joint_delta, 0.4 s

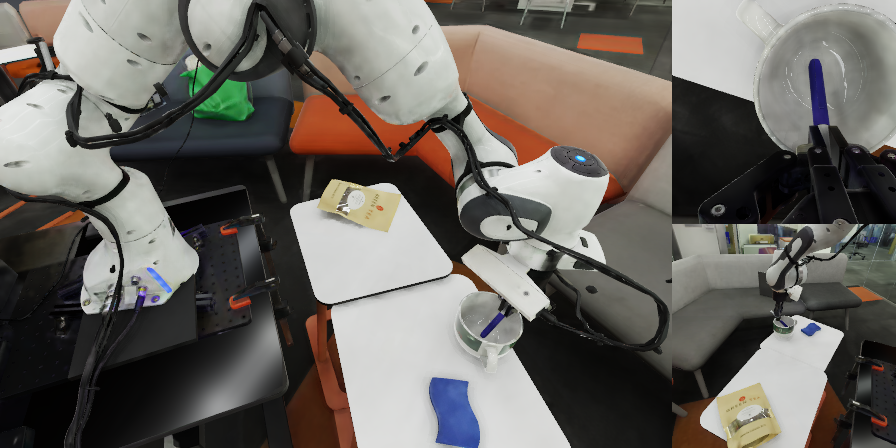R joints -23 51 -3 -90 4 144 -41, 628 -295 100, 2 -1 -100, -19 98 -1, 10. Camera 218 -551 699, 20 70 -69, 95 -32 -5

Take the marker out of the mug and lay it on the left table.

R506386494446491425509490
